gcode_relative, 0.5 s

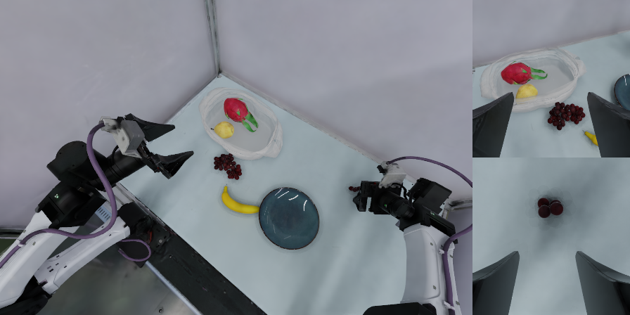R 538 -274 76, 49 31 -81, 58 -82 4, 68. L 254 264 323, 96 -28 0, -28 -96 -6, 88. Camera 149 1 751, 33 25 -91, 60 -80 0

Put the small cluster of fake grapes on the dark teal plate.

T1 G91 G1 X6.8 Y-0.6 Z-5.4 A0.3 B0.9 C0.9 S66.1
